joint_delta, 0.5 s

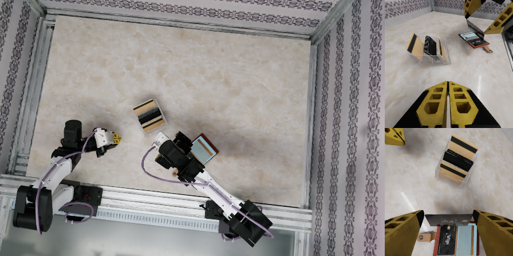R joints 52 77 45 -22 7 -8, 220 -43 107, 45 39 -80, 81 -56 18, 84. L joints 0 70 17 3 54 42, 225 160 74, 34 -81 -47, -92 -40 3, 0. Camera 55 -150 1451, 18 2 -98, 11 -99 0

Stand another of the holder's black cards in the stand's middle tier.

R533610569642617699496 L504523501539498498500
